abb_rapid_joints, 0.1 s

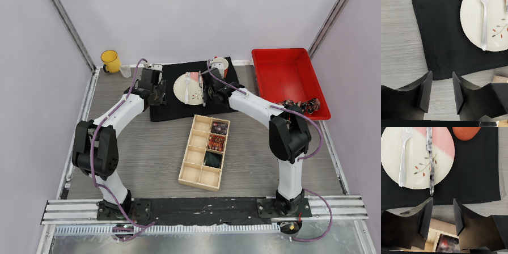R joints 34 116 93 -23 24 21, 463 -55 113, 74 4 -67, 6 -100 1, 35. L joints -18 100 75 -21 -10 -10, 444 187 127, 70 -5 -71, -8 -100 -1, 34. Camera -138 39 911, 48 1 -87, -2 -100 -2
T_ROB_R: MoveAbsJ [34.1,116.3,92.6,-23.2,24.0,20.9], vmax, fine, tool0;
T_ROB_R: g_MoveTo 35.4;
T_ROB_L: MoveAbsJ [-17.8,100.5,75.3,-21.1,-10.1,-9.9], vmax, fine, tool0;
T_ROB_L: g_MoveTo 34.3;

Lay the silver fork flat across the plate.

T_ROB_R: MoveAbsJ [34.1,115.9,93.1,-23.1,24.3,20.6], vmax, fine, tool0;
T_ROB_R: g_MoveTo 35.6;
T_ROB_L: g_MoveTo 34.4;
